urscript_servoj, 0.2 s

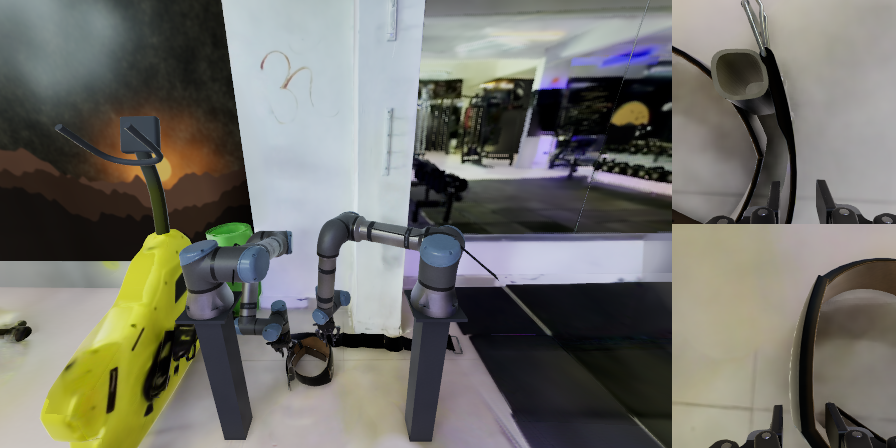R joints -31 -180 -84 -19 99 -126, 332 -2 139, -26 -12 -96, -8 99 -10, 33. L joints -92 -195 -107 31 88 -185, 300 233 102, -1 -3 -100, -5 100 -2, 28. Camera -740 -78 1212, 94 2 -34, 2 -100 -2
servoj([-0.5380, -3.1457, -1.4627, -0.3402, 1.7329, -2.1978]) # right
rq_move(160) # right
servoj([-1.6128, -3.3976, -1.8631, 0.5411, 1.5414, -3.2350]) # left
rq_move(174) # left

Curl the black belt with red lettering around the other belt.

servoj([-0.5547, -3.1086, -1.5059, -0.3073, 1.7329, -2.0729]) # right
servoj([-1.6057, -3.3156, -1.8883, 0.4445, 1.5518, -3.0998]) # left
rq_move(117) # left
